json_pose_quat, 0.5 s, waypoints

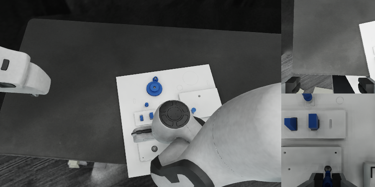R 282 -30 51, 0 0 -100, 18 -98 0, 11. L 329 344 325, 1 1 -100, -3 -100 -1, 78. Camera 150 41 807, 35 1 -94, 3 -100 0
{"right": {"position": [0.282, -0.030, 0.051], "rotation": [0.000, -0.996, -0.089, -0.002], "gripper": 0.011}, "left": {"position": [0.329, 0.344, 0.325], "rotation": [0.007, -1.000, 0.018, -0.006], "gripper": 0.078}}

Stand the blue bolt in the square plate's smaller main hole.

{"right": {"position": [0.285, -0.030, 0.044], "rotation": [-0.001, -0.996, -0.093, 0.000], "gripper": 0.000}, "left": {"position": [0.329, 0.343, 0.325]}}
